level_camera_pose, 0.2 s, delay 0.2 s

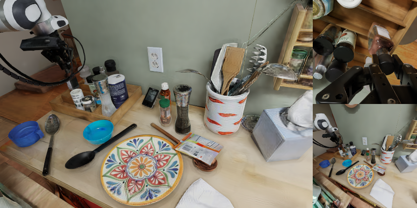R -440 334 802, 2 98 21, -100 0 8, 27. Camera 535, -5 58 81, 100 8 0
R390584450502598521400500508027

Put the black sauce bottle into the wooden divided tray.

R390592450502598521400500508000
